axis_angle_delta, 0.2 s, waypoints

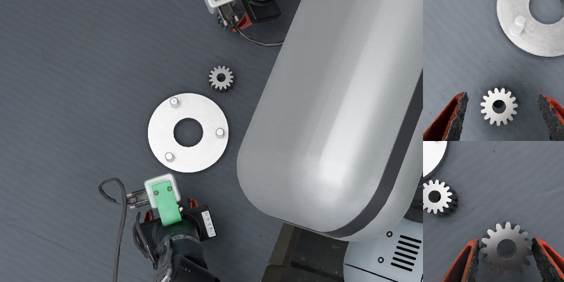R 293 -231 71, 33 31 -89, 69 -72 0, 42. L 262 103 66, 30 -37 -88, -78 -62 0, 58. Camera 189 119 960, 6 -16 -99, -93 -36 0

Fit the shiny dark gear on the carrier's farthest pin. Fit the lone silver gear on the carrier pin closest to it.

right position: -0.1 -0.1 0.0; rotation: 0.54 -0.77 -0.34 0.7; gripper: 3.0
left position: 0.0 0.5 -0.5; rotation: 0.96 -0.17 0.23 0.5; gripper: 6.0
